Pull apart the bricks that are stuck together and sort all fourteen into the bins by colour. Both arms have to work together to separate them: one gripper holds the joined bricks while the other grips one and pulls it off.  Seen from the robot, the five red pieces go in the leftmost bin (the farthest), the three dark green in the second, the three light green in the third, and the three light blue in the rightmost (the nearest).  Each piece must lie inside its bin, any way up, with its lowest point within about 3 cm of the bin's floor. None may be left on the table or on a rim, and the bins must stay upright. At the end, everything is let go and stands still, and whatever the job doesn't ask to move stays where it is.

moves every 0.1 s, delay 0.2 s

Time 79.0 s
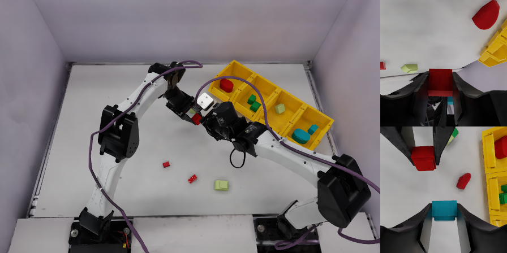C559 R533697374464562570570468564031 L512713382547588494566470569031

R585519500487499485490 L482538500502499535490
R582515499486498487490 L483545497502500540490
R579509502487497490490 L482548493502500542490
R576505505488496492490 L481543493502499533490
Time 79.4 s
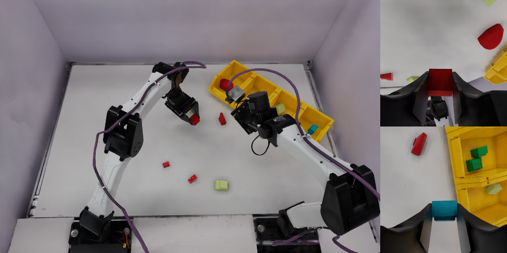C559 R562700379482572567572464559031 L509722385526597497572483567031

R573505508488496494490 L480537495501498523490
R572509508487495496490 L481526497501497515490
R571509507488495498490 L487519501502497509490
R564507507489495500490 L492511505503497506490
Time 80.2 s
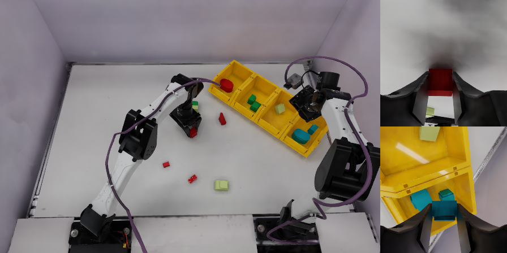C559 R614701390497584555576466556031 L506737381501600496575502566031

R507505497496494504490 L495499503503498504490
R499504497497494504490 L495499502502498504490
R494503497497494504490 L495499502502498504490
R492503496498495505490 L495499502502498504490
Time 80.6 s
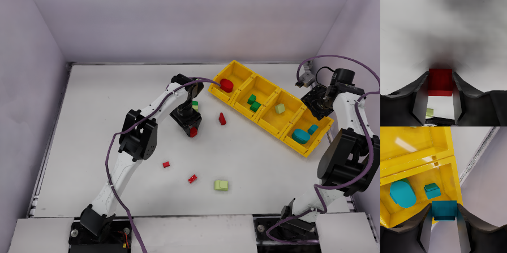C559 R621701391497585552575468558031 L506738382501600496575501566031

R491504495498495505490 L495499502502498504490
R491504495498496505490 L495499502502498504490
R492504495498496504490 L495499502502498504490
R491504495498496504490 L495499502502498504490
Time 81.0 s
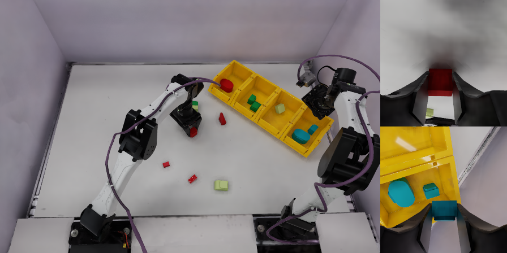C559 R621701391496585552574468559031 L506738382501600497575502566031

R492504495498496504490 L496499501501498503490
R492504496498496504490 L496499501502499503490
R492504496498496504490 L496498501502499502490
R492504496498496504490 L496498501
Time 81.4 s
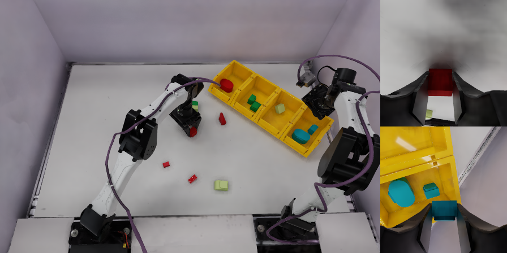C559 R621701391495585552574468559031 L505738382500600497574502567031

R492504495498496504490 L495499502
R492503496498496504490 L496499501
R493502496499497504490 L496499501
R494502497499498503490 L496498501
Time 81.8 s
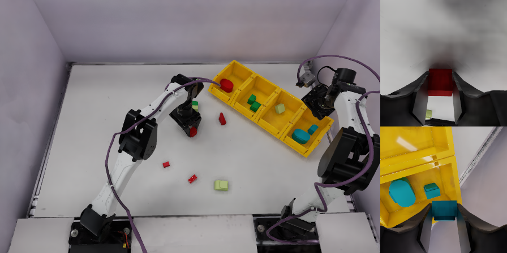C559 R621701391494586551574469560031 L505738382500600497574502567031

R494502497499498503490 L496499501
R494502497499498503490 L496498501
R494502497499498503490 L496499501
R494502497499498503490 L496499501
R494502497499498503490 L496498501
R494502497499498503490 L496499501
R495502497499498502490 L496499501
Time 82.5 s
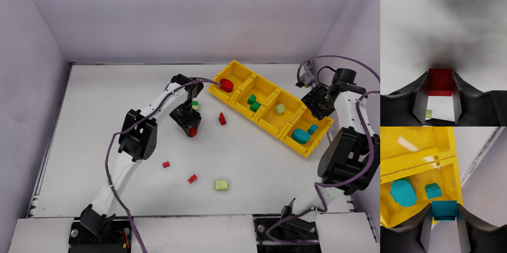C559 R620702391493586551574470560031 L505738382500600497574502567031

R497501498 L495498501
R498501498 L496498501
L496499501
L496498501
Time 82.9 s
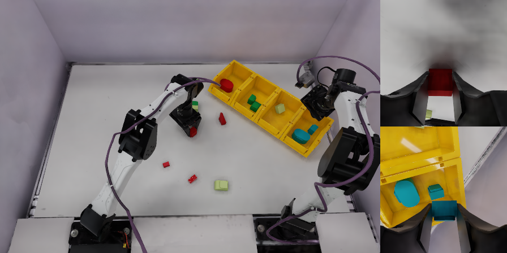C559 R619702390491586550574472561031 L505738382500600497574502567031

L496499501
R496512502503495506490 L496499501501500503522
R493524505507491511490 L496499501501500503522
R493538505508490513490 L496488501502500502521
R494547505507491512490 L497477501
R493544508505494508490 L490459503503501499500
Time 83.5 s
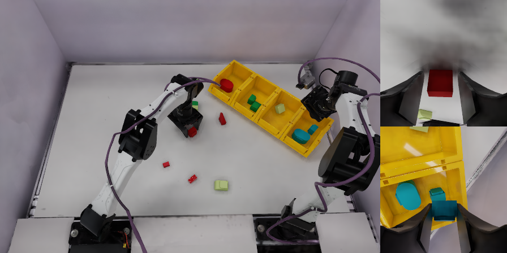C559 R619706390483583552573475564031 L504738383499600498574502567052

R493539510504497504490 L482445506505502498500
R493528509503498502490 L459446509505509498509
R493522507502499501490 L440441516506515498509
R494514506501499501514 L423443523510521497506
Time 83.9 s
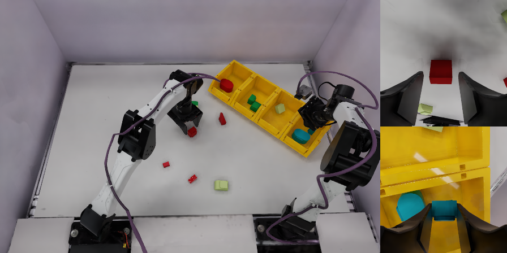C559 R618719390475581552573480566031 L502730384499600499575501567054

R494509503501499501511 L415450523512525498500
R495489498501499501510 L422462518512527500500
R495470495 L434466521515528500500
R491454490501500501500 L452473520514526500500
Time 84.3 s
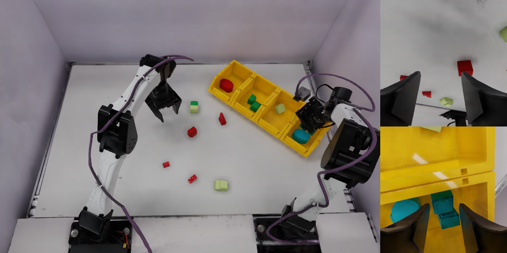C559 R619721391475581553572479566042 L476716390502600506583495556060

R488438489 L463478516513523501500
R474443483501503500500 L475482512510518501500
R461460476498504502500 L482484509509514501500
R440484470493507504509 L490485508508510500500
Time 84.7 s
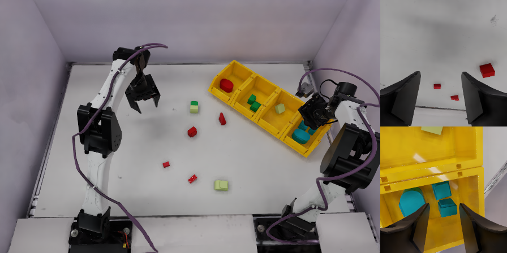C559 R618710389476581554572478565041 L462712394503599513591492541060

R426502466489509505509 L493485507507506500500
R419513462485512506507 L496486505506504499500
R420514463484515506500 L498486504506503499500
R424512465485518504500 L498486504506503499500
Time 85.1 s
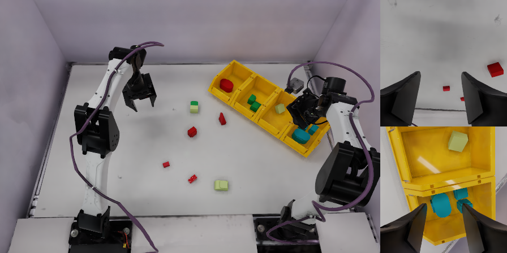C559 R599702383474581552573482565049 L459712395503599515594492534060

R426511466487519503500 L498486504506503499500
R427516466487520500500 L498486505506503499500
R428520468488521499500 L498486504505502499500
R427516471492521499500 L499487504505502499500
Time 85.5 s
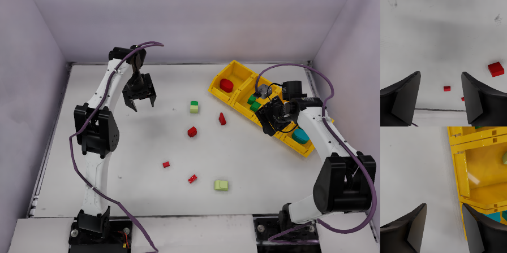C559 R572705375473586542578494563050 L459711395503599515594492533060

R427514475495522499500 L499487504505502499500
R427511477498522499500 L499487504505502499500
R425507481502521500500 L499487504505502499500
R423503484505521501500 L499487504505502499500
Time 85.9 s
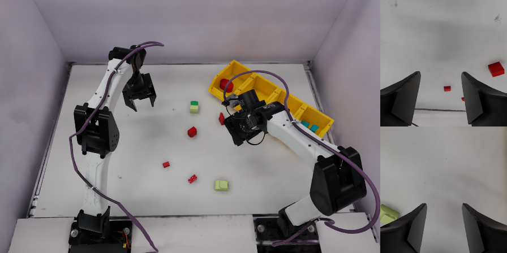C559 R543710363477591535584500555050 L459711395503599515594492533060

R422503484507520502500 L499487504505502499500
R421503484508519504500 L499489504504501499500
R422504484509518505500 L499493503503500499500
R425505484509516505500 L499498503
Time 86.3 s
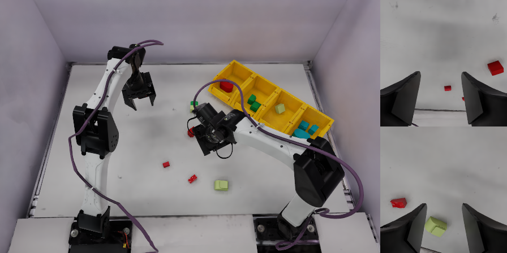C559 R516712355479590539588501547050 L459709396504598518595490531060

R427505484509513504500 L500499503
R437509489507510503500 L500499502
R447512493506507501500 L500499502
R468516501505506500500 L500499502
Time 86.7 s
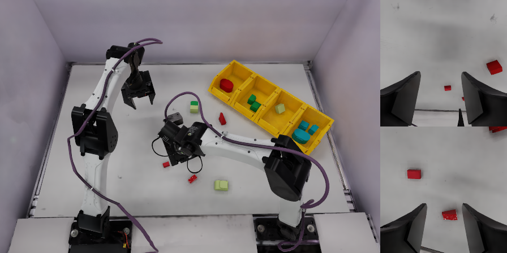C559 R490715347477587543591504542050 L459708396504598519595490531060

R482518507505505499500 L500499502
R495516509505505499500 L500499502
R497511510505504500500
R497505510506504500500
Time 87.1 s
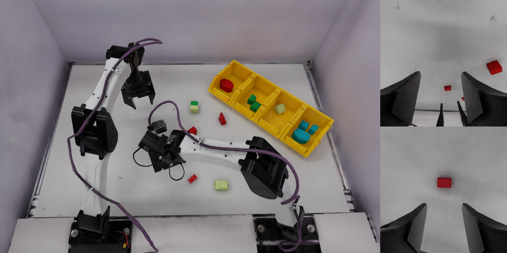C559 R483721345478588543591503540050 L459708396504598519594490531060

R498503509506503500500
R500503508505503499500
R500502508505503499500
R500502508505503499500
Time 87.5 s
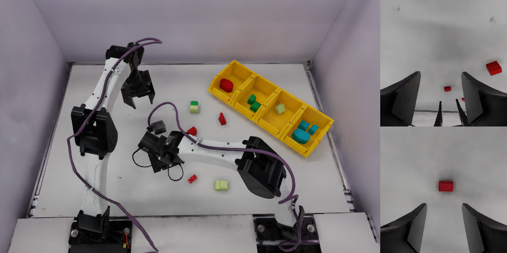C559 R482722346477587543592504540050 L459708396504598519594490531060

R500501508505503499500
R500501508505503500500
R500500508505503500500
R500500508505503500500
R500500508505503499500
R501500508505503499500
R500500508505503500500
R501500508505503500500
R500500508505503500500
R501500508505503499500
R501500507505503499500
R501500507505503499500
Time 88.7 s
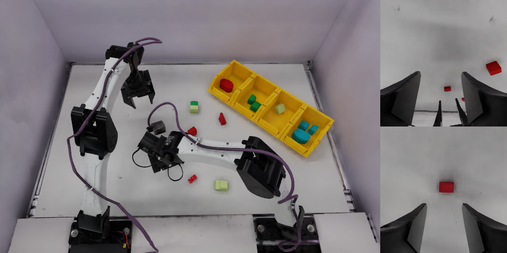C559 R481723346477587543592504540050 L459708396504598520594490531060

R501500508505503499500
R501500508505503499500
R501500507505503499500
R501500508505503499500
R501500508505503499500
R501500508505503499500
R501500507505503499500
R501500508505503499500
R501500507505503499500
R500500506504503500500
R500501505504503500500
R500501505504503500500
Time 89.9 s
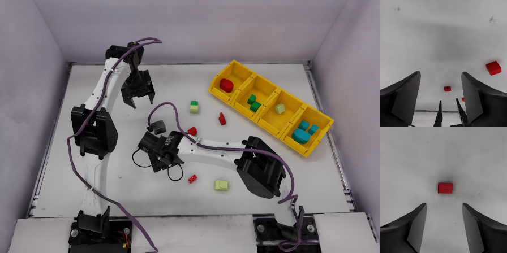C559 R482722347478587545592503540050 L459708396504598520594490531060

R500501505504503500500
R498504511505503500500
R497508517506503500500
R498515517506504499500
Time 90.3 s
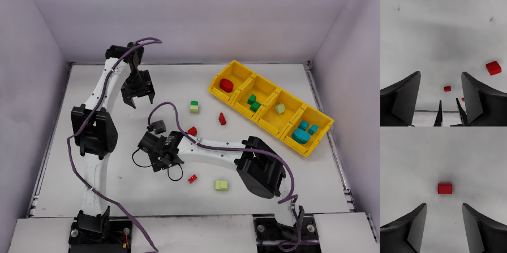C559 R482722347478587545592503539050 L459708396504598520594490531060

R500520517506504499500
R501520515506503499500
R501519513506503499500
R504519510505503498500
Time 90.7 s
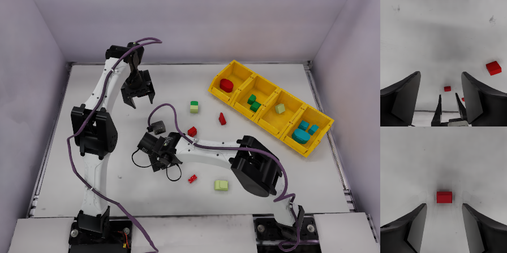C559 R481727349479586547593502538050 L459708396504598520594490531060

R507519508504503497500
R508515507504502497460
R507510506504502498460
R507507506504502498462
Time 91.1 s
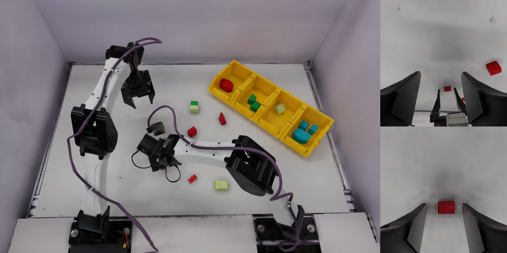C559 R480731350479585548593502537044 L459708396504598520594490531060

R507506506503502498479
R508506505503502497479
R508506505503502497479
R506494498501501498490
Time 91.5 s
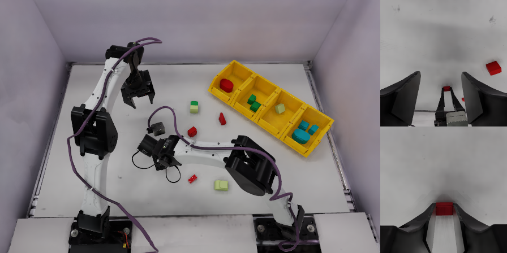C559 R480731351479585549593502537022 L459708396504598520594490531060

R505481491499499499490
R512468496
R518455500
R529449521502499500490
R539449542504499502490
R551459560506499500490
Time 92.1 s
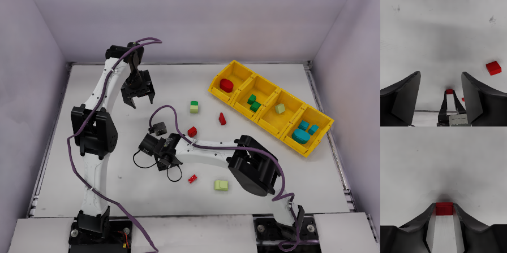C559 R484726350481586547593500538022 L459708396504598520594490531060

R558471567506498497490
R560481566506495495490
R557485564507493494490
R554483564508493495490 L511502504502502499495
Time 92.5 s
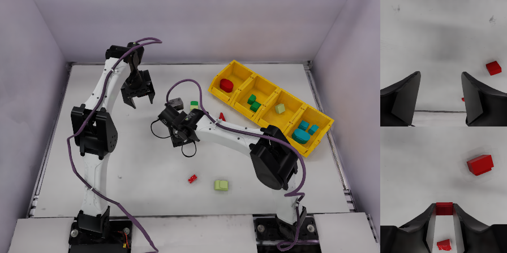C559 R500716372483584551594499533022 L459708396504598520594490531060

R552480566510493495490 L523503508504504497495
R550477569511493495490 L544504516509508494500
R547475574512493495490 L564507522512511491500
R546477577512493494490 L585510529515515487500
